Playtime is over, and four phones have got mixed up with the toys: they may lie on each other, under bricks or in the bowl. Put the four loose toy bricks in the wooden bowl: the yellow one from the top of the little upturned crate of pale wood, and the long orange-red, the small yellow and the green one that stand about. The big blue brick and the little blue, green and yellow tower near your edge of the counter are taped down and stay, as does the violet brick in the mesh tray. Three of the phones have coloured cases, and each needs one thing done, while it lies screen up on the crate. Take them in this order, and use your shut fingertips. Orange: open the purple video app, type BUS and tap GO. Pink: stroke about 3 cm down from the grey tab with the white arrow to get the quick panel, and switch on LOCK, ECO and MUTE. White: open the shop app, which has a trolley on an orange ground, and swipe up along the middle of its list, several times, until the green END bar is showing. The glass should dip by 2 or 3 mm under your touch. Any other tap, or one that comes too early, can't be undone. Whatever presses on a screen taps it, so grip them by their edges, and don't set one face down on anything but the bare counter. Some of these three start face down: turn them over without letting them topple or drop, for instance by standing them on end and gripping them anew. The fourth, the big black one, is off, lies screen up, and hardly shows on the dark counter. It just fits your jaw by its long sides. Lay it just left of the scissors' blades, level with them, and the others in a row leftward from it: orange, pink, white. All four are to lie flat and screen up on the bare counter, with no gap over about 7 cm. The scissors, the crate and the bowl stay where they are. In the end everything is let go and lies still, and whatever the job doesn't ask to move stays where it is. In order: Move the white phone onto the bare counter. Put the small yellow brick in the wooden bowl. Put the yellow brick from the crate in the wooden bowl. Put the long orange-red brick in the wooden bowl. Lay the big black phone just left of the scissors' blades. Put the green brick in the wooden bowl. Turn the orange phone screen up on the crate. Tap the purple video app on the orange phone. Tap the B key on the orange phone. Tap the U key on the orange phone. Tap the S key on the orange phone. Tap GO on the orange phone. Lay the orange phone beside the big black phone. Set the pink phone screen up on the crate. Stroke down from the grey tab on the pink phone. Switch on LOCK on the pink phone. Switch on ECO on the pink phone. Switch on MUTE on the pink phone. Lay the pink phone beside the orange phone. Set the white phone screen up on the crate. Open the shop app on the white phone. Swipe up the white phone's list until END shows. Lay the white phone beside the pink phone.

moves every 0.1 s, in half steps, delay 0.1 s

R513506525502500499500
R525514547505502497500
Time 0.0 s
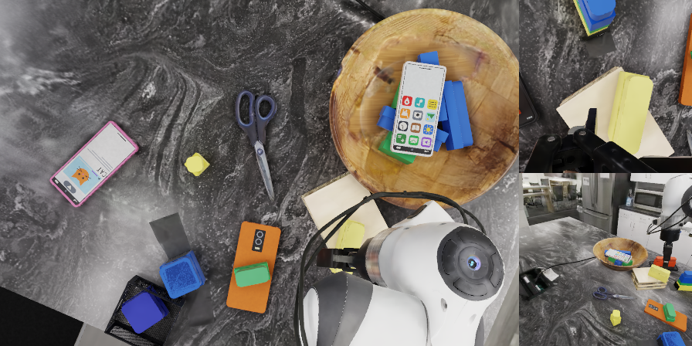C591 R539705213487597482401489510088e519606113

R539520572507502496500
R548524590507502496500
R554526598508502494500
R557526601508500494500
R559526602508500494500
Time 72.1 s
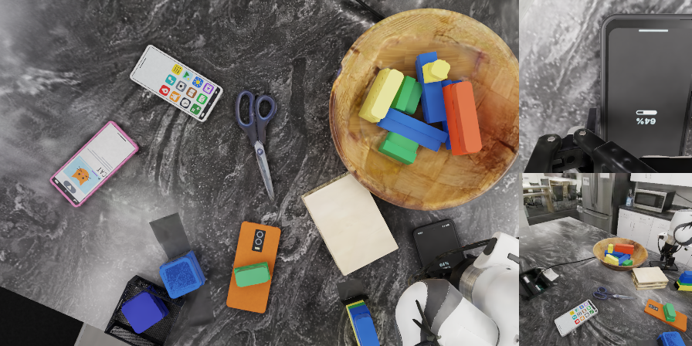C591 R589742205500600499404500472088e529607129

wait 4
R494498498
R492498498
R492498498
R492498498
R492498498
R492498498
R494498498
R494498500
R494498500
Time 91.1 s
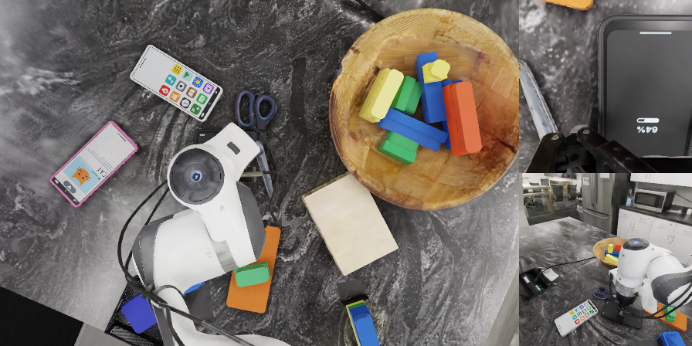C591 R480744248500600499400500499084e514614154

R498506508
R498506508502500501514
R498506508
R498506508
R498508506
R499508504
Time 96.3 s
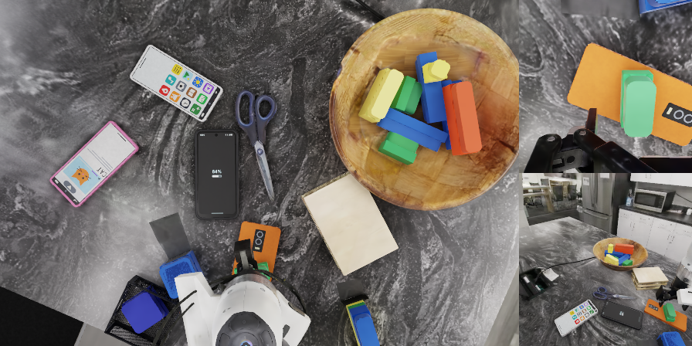C591 R497730202500600501480499598088e509609095

R501498496
hold
hold
hold
hold
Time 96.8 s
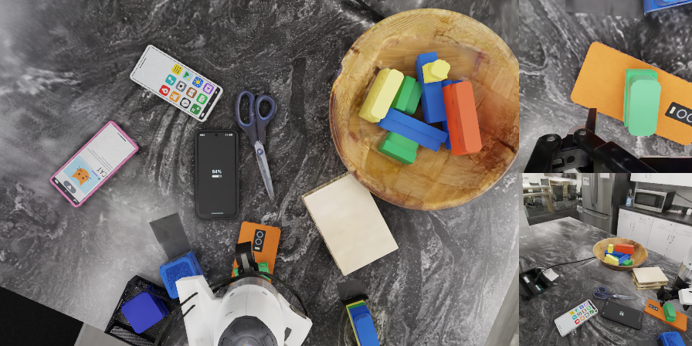C591 R498729201500600501479499598088e508610094

hold
hold
R497512503499502502482
R497522503499502502482
R499530504499502502484
R498534506500502500495
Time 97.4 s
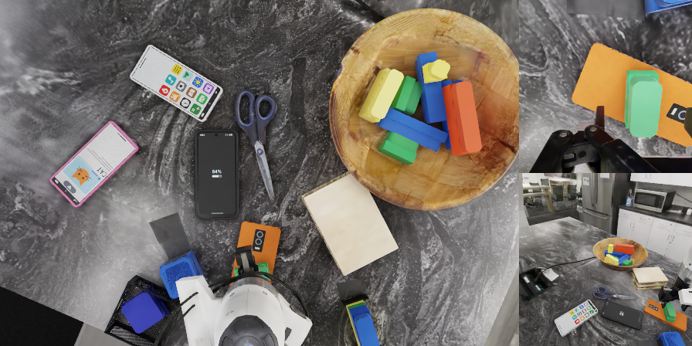C591 R497730200500600500479500598073e508610094

R500534508
R497534510
R497534510
R498534508
R498532508
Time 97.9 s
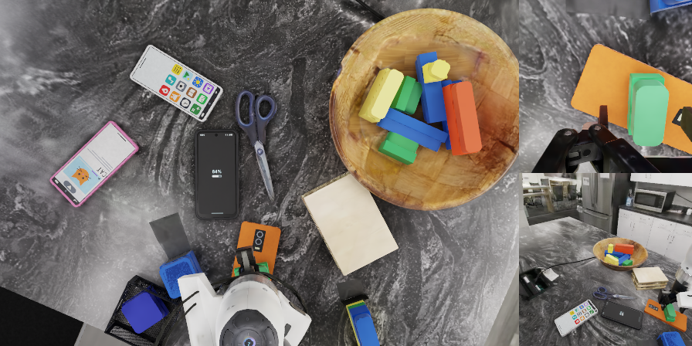C591 R498734200500600499479501598070e508609097

R498526508
R498520508
R497516510
R497514510
R498512506
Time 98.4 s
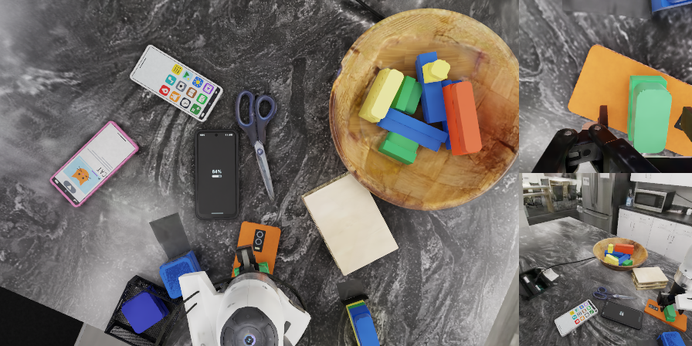C591 R497736201500600500479500598070e508608099

R499508504
R499504502
hold
hold
hold
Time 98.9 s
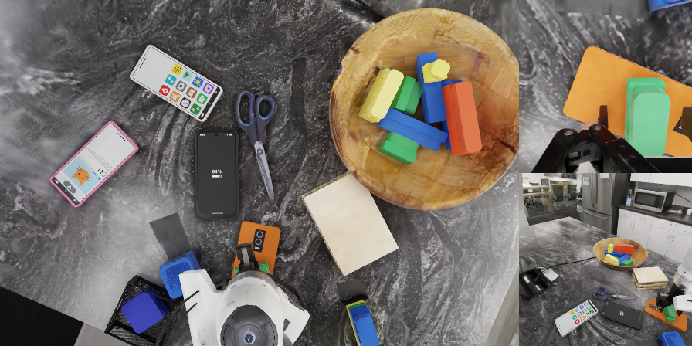C591 R497737201499600500480499598070e508608101

hold
R500498500500500500460
R500498500500500500460
R500498500500500500460
R500498500500500500460
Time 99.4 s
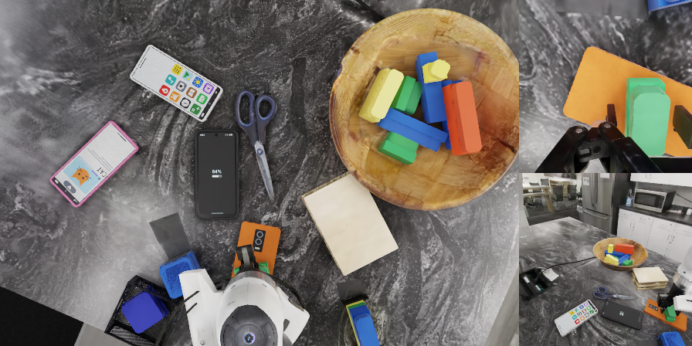C591 R497737201499600500480499598052e508608101

R500498500500500500460
R500498500500500500463
R500498500500500500469
R500498500500500500469
R500498500500500500469
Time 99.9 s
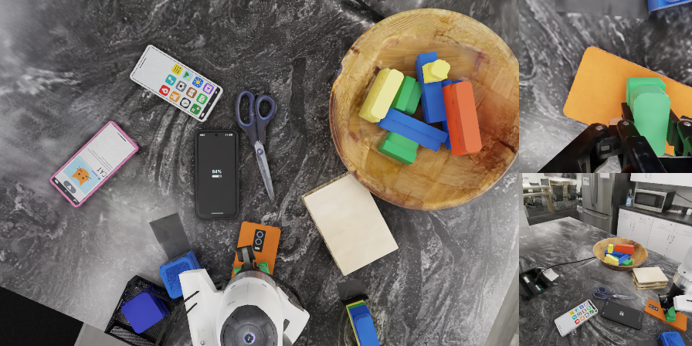C591 R497737201499600500480499598031e508608101

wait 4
R502474501
R505448504500498500490
R530430524500488500490
R558420545498478499490
R577428555498472499490
R584444559496470499490
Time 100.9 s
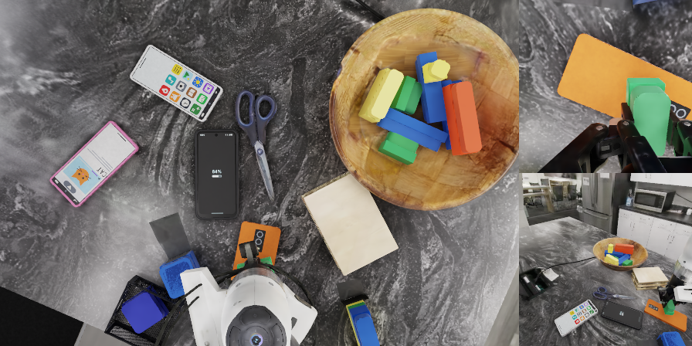C591 R500728206499600502476497597031e509609098

R581456558494468498490
R558476543492474498490
R555482546492474498490
R560484550492472498490
R570480557492470498490
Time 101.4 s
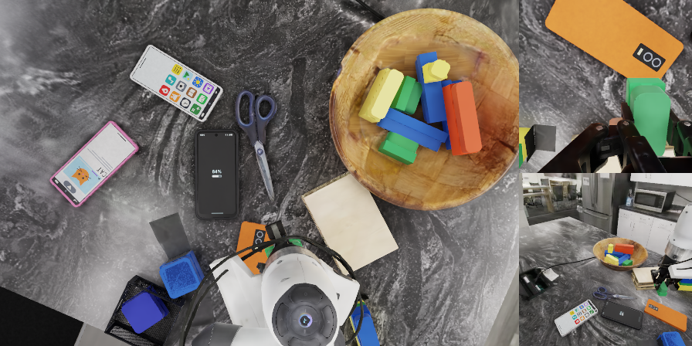C591 R512720216499600504462496593031e510608102

R559486545492474500490
R560486550492474500490
R563486553492472500490
R572482559492470498490
R561488548492474498490
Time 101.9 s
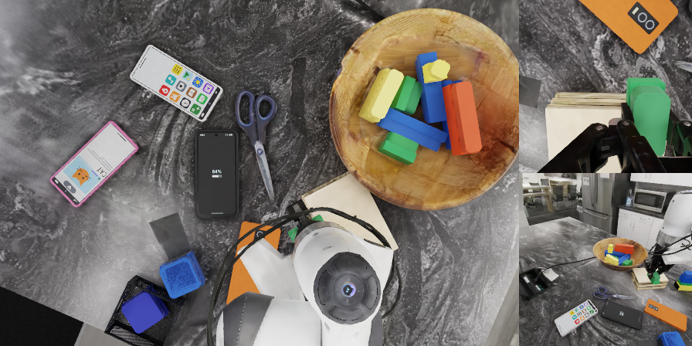C591 R523715225498600504450496586031e513606110

R564490551492474498490
R567492554492472498490
R576490561492468498490
R565496549492474498490
R568502552492474498490
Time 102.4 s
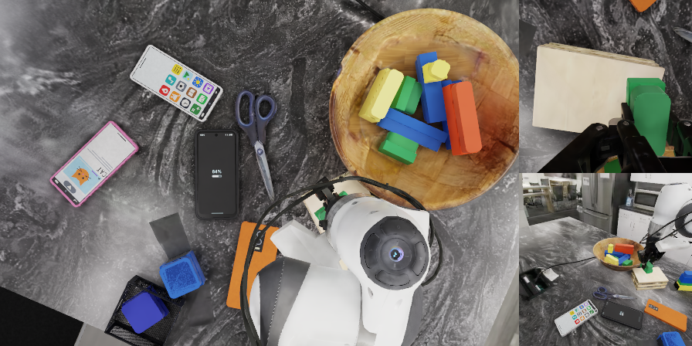C591 R533711235498600504438496578031e517606120

R571506555492472498490
R577508563492468498490
R564508551492474498490
R567512554492472498490
R570512557493470496490
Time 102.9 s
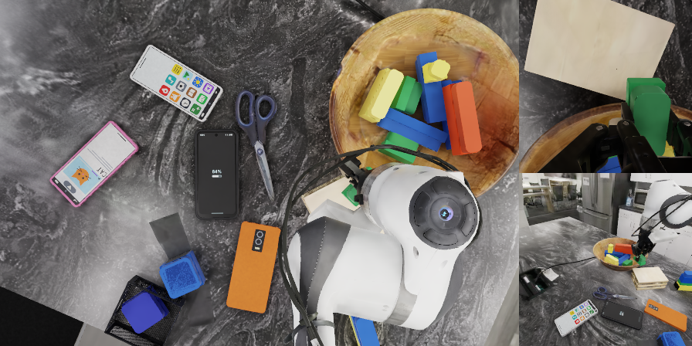C591 R544710244498600503428496569031e521607130

R579510562493468496490
R568510550492474498490
R566526549492474498490
R568540552492474498490
R570552557493470496490
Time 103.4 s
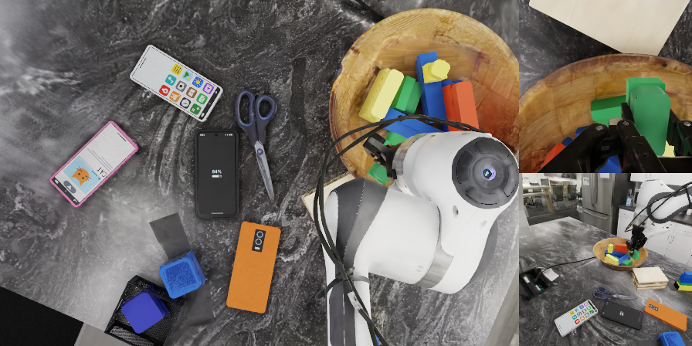C591 R554711254498600503419497558031e525609141

R559546545493476496490
R558550545495478496490
R552550541497480497490
R550550540497480497490
R544542534497482495490
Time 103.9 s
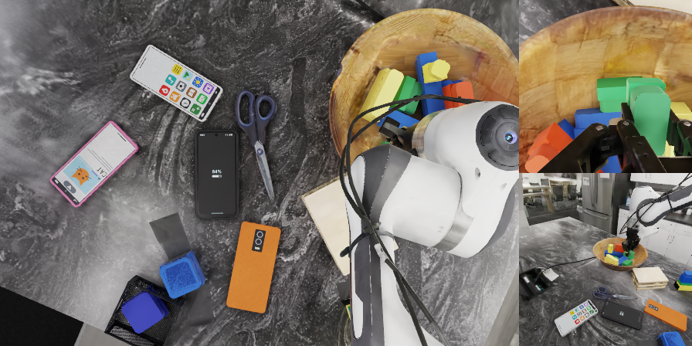C591 R563719261497600501413497548031e530614151

R536542528499486496490
R529540521499488496490
R524538516499490496490
R521530513499492496490
R520528510499492496490
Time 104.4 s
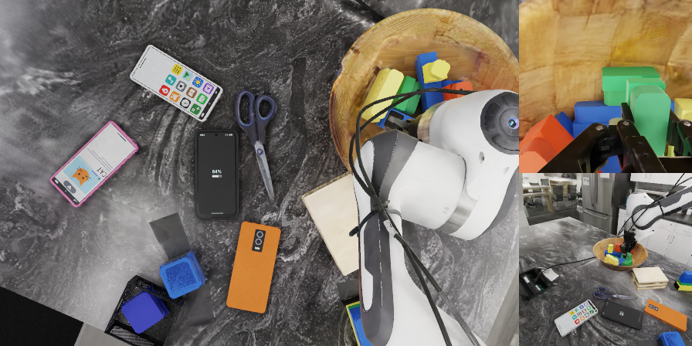C591 R566725264497600500410497545031e532617156

R519526508499492496490
R519528506499494496490
R517528505499494496490
R517530505499494496490
R515524505499494496490
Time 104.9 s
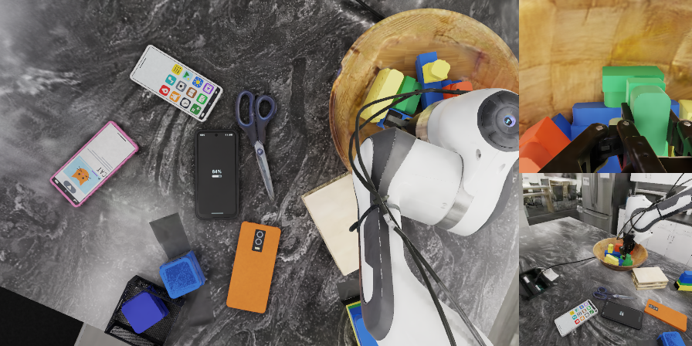C591 R566728265497600500410497544031e533618158

R516518503499494496490
R516514503499494496490
R516512503499494496490
R516512503499494496490
R516512503499494496490
R514510502499494496490
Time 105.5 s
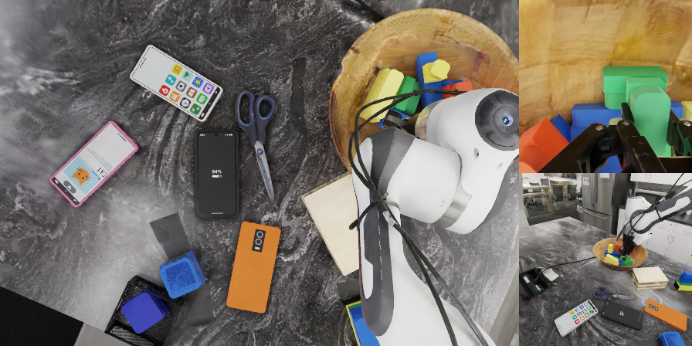C591 R567730265498600500410498544031e533619159

R510508503
R505502504
R501500502
hold
hold
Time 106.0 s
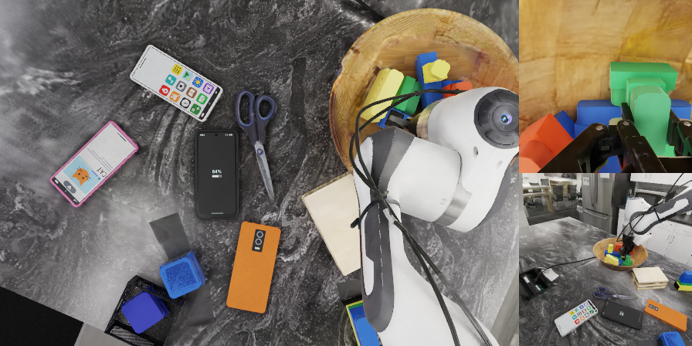C591 R568731265499600500409499541031e534619160

hold
hold
R499500498500500500515
R499500498500500500515
R499500498500500500515
R498500499500500500509
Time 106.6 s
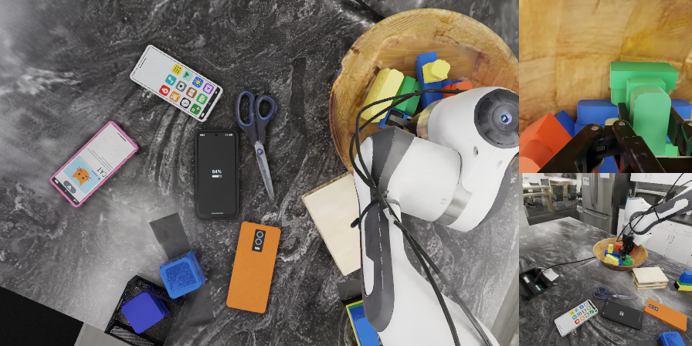C591 R568731265499600500409499541041e534619160

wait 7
R499474498
R499448498
R497420495
R493400489
R468412467490498505540
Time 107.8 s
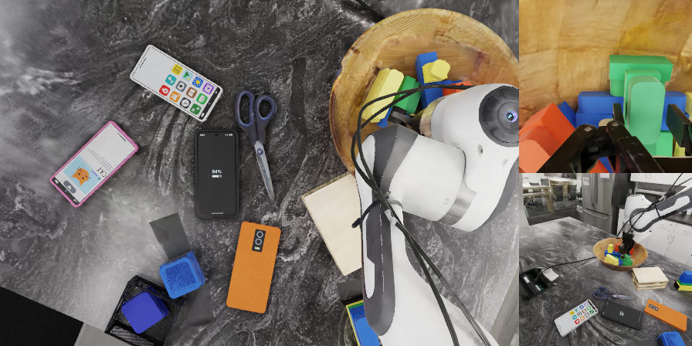C591 R569726267500600501409499541046e533618159

R445434446483496507540
R436460441481496509540
R426478436478494510530
R421488430476494511520
R414492424476494511511
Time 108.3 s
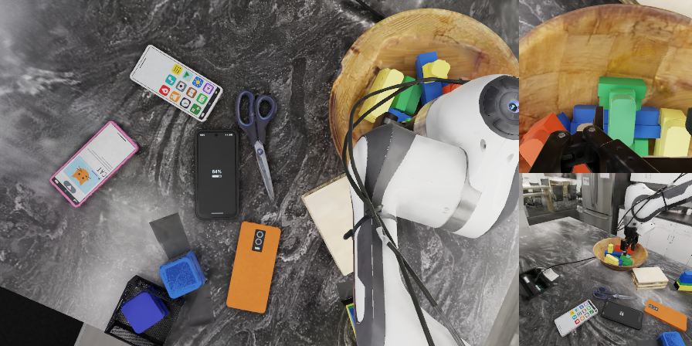C591 R561716260497600491407501538082e530615154

R429492437480498511500
R428490434480498511500
R423488431480498511500
R413488423478498512500
R424488435482500511500
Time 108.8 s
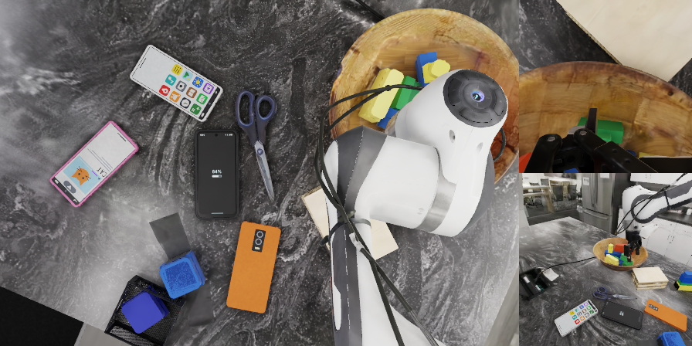C591 R549717250494597477405501532088e528615153

R422490434482502511500
R419492429480502511500
R413492423478500512500
R426492436481500509500
R424496435481500509500
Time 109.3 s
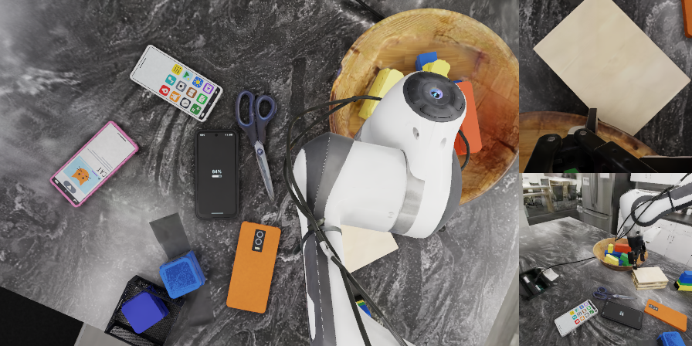C591 R537718240491593465404501528088e525614152

R420500432479500508500
R414504426476500509500
R427502436481502509500
R426504436481502509500
R424504433479502508500
